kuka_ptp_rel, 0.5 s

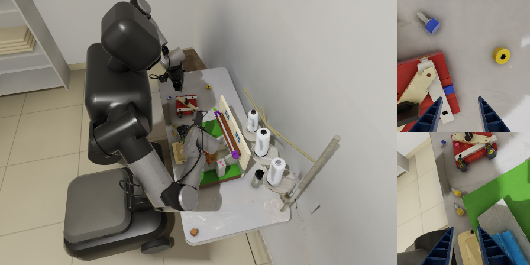R joints -28 -47 49 -118 105 -56 78, 214 32 129, -12 73 -68, 87 -25 -43, 29. L joints -42 89 -78 -124 -136 -58 42, 264 401 76, 15 23 -96, 29 92 26, 43. Camera 115 -677 1085, 14 58 -80, 97 -23 0

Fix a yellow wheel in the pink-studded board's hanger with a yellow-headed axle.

R: PTP_REL {A1 -10.71, A2 16.67, A3 10.50, A4 16.83, A5 4.95, A6 -4.70, A7 -25.76}
R: GRIP(28.5)
L: PTP_REL {A1 11.58, A2 -2.92, A3 8.28, A4 1.12, A5 -10.69, A6 -5.05, A7 -33.65}
L: GRIP(42.7)
